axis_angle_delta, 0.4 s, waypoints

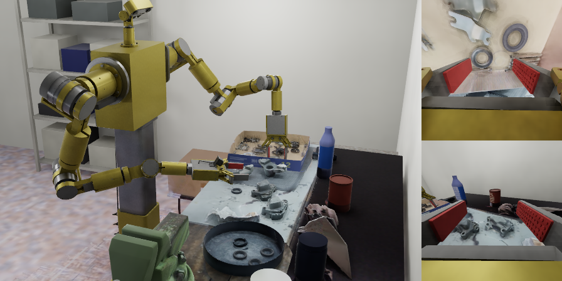R 502 -88 157, 87 48 -11, 47 -88 -6, 81. L 520 377 35, 9 -18 -98, 100 3 9, 70. Camera 947 -1674 879, -32 88 -34, 94 34 0

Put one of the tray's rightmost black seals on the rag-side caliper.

right position: 0.0 0.0 0.0; gripper: 8.3
left position: -1.6 -0.1 0.7; rotation: 0.88 0.46 -0.09 11.6; gripper: 7.2
